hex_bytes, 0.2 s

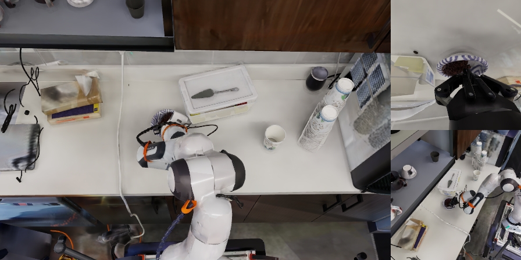R -140 1339 705, -22 77 60, -94 -1 -34, 7. Camera 1384, 0 89 45, 100 0 0

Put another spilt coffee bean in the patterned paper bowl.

7FC8047FD800800800FFF
